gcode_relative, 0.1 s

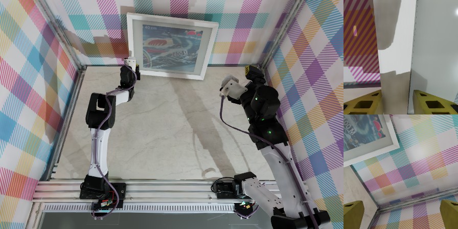R 328 -254 397, 99 9 -12, 14 -41 90, 74. L 666 222 106, 98 2 -20, 0 -99 -11, 28. Camera -144 -10 951, 50 1 -87, 0 -100 -1

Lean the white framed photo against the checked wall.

T1 G91 G1 X-0.1 Y-0.7 Z0.5 A0.1 B-0.1 C-0.3 S74.2
T2 G91 G1 X7.6 Y-2.7 Z-9.3 A-1.1 B0.3 C0.1 S0.0
